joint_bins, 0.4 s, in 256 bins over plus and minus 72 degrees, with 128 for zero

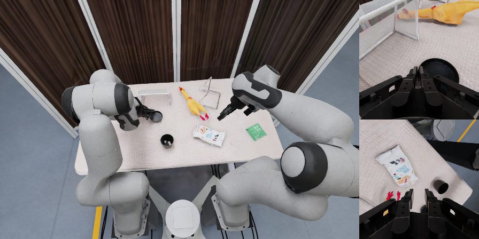R joints 24 -29 -37 -154 13 120 82, 349 -232 242, -8 48 -87, -60 68 43, 22. L joints 2 29 -1 -130 -101 135 109, 547 147 32, 39 -68 -62, -87 -50 0, 4. Camera -192 21 1113, 52 -4 -85, -7 -100 0

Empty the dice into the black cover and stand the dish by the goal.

128 137 120 132 134 129 123 66 128 127 128 127 128 128 127 67
